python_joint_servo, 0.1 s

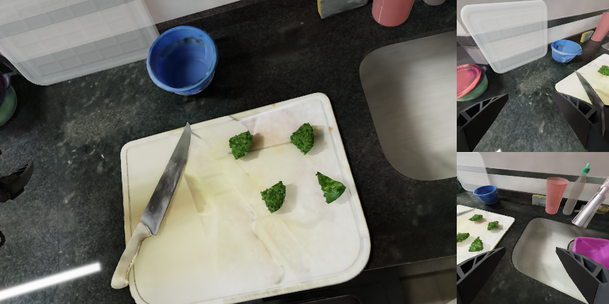R joints 14 51 -7 -135 62 42 35, 289 -375 196, 74 29 -61, 36 -93 -1, 89. L joints 91 -34 -128 -86 -8 41 -79, 441 495 189, 71 -37 -60, -48 -88 -1, 90. Camera 97 -14 870, 36 10 -93, -16 -97 -17
right.servo_j([0.247, 0.883, -0.126, -2.362, 1.075, 0.734, 0.618])
right.gripper.move(0.089)
left.servo_j([1.591, -0.588, -2.233, -1.498, -0.136, 0.718, -1.371])
left.gripper.move(0.090)

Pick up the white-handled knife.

right.servo_j([0.403, 0.654, -0.261, -2.446, 1.381, 0.968, 0.137])
right.gripper.move(0.073)
left.servo_j([1.802, -0.695, -2.369, -1.741, -0.093, 0.796, -1.389])
left.gripper.move(0.080)
